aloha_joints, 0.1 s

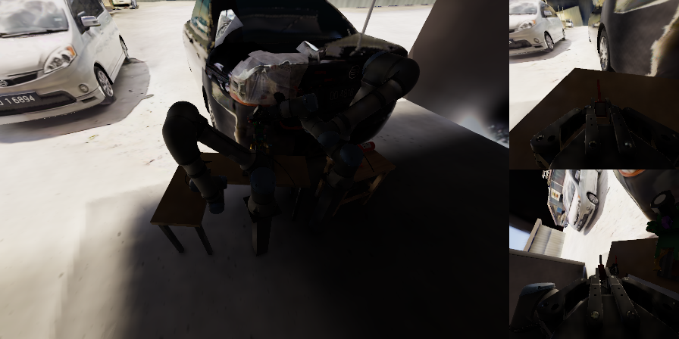R joints -1 -73 -137 -1 56 85, 290 200 952, 57 70 -42, 5 -54 -84, 13. L joints -12 -136 -145 20 28 -280, 430 516 570, 88 -11 -47, -13 -99 -2, 23. Camera -509 482 1448, 66 -24 -71, -35 -94 0
[-0.204, -2.371, -2.533, 0.347, 0.489, -4.886, 0.27, -0.020, -1.269, -2.387, -0.018, 0.975, 1.482, 0.15]

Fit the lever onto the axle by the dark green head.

[-0.204, -2.371, -2.533, 0.347, 0.489, -4.886, 0.00, -0.026, -1.291, -2.398, 0.008, 0.960, 1.504, 0.00]
